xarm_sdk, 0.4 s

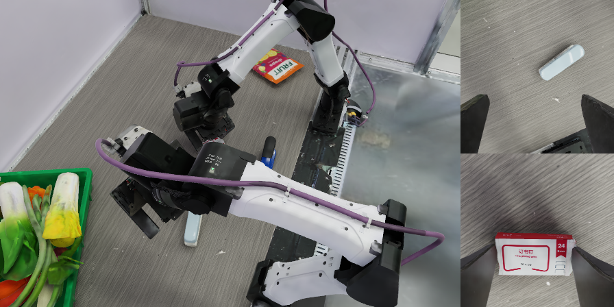R 290 -57 25, 36 -26 -90, -53 -85 3, 70. L 239 262 242, 58 -31 -75, -38 -92 9, 86. Camera 4 561 868, 20 -57 -80, -94 -34 0
right.set_servo_cartesian([290.4, -56.5, 25.3, 178.0, -26.3, -31.3])
right.set_gripper_position(689)
left.set_servo_cartesian([238.6, 261.8, 242.1, 173.5, -41.1, -18.4])
left.set_gripper_position(850)

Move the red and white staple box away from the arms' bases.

right.set_servo_cartesian([348.4, -19.4, 36.5, 179.0, -26.8, -29.2])
right.set_gripper_position(656)
left.set_servo_cartesian([238.7, 261.7, 242.2, 173.5, -41.1, -18.4])
